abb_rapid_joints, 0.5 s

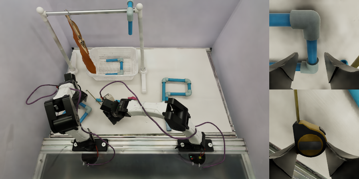R joints 73 126 101 -42 12 27, 158 156 53, 30 30 -91, 70 -72 -1, 55. L joints 18 90 52 -41 -9 -39, 254 397 40, 12 21 -97, 86 -52 -1, 53. Camera -164 49 967, 49 0 -87, 0 -100 0
T_ROB_R: MoveAbsJ [73.4,126.2,100.9,-42.0,12.2,26.7], vmax, fine, tool0;
T_ROB_R: g_MoveTo 54.5;
T_ROB_L: MoveAbsJ [18.5,89.8,52.0,-41.2,-9.0,-39.3], vmax, fine, tool0;
T_ROB_L: g_MoveTo 52.8;

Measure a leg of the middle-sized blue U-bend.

T_ROB_R: MoveAbsJ [73.6,124.7,99.3,-41.7,13.5,27.5], vmax, fine, tool0;
T_ROB_R: g_MoveTo 29.8;
T_ROB_L: MoveAbsJ [18.1,92.2,49.5,-36.4,-9.3,-39.2], vmax, fine, tool0;
T_ROB_L: g_MoveTo 12.4;
